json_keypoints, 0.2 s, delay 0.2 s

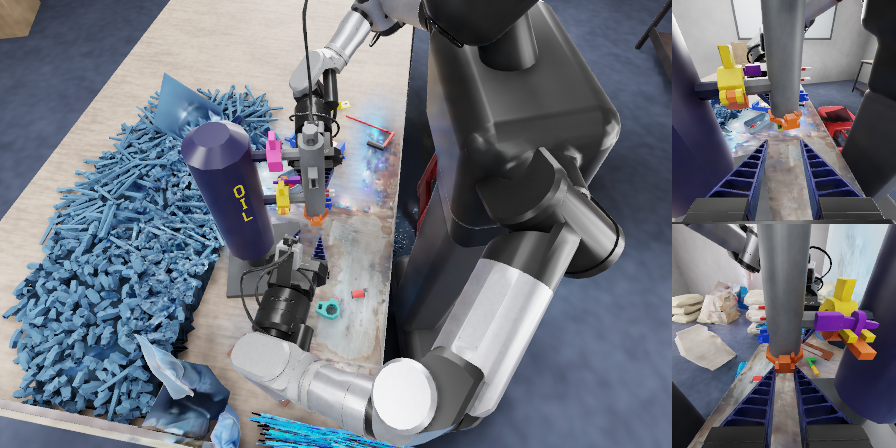R 299 -29 214, -2 99 -15, 100 2 1, 24. L 314 68 206, -25 -96 -13, -97 25 0, 43. Camera 278 469 887, -3 -53 -85, -100 5 0
{"right": {"points": [301.4, -147.2, 231.6, 276.8, -29.1, 213.7, 320.8, -28.0, 214.2]}, "left": {"points": [343.7, 183.7, 221.9, 283.5, 76.3, 206.4, 344.6, 60.6, 206.2]}}

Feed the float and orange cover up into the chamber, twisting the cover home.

{"right": {"points": [312.6, -146.8, 231.7, 292.4, -29.4, 213.8, 312.3, -27.7, 214.1]}, "left": {"points": [343.7, 183.5, 221.9, 283.4, 76.2, 206.4, 344.6, 60.5, 206.3]}}
